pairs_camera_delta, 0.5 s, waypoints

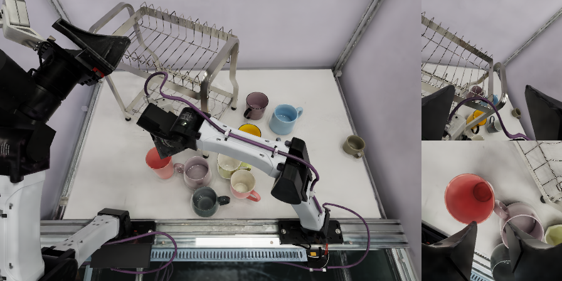R -128 23 747, -32 1 95, 87 -38 30, 40. L -197 -184 467, 39 -85 36, 70 3 -71, 91. Camera 848, -2 -50 -87

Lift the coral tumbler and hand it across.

R: position x=-9 y=-6 z=+7 rotation rx=-2.2 ry=+0.2 rz=-2.2 grip=+1 | L: position x=+0 y=+0 z=+2 rotation rx=-0.2 ry=-0.1 rz=+0.1
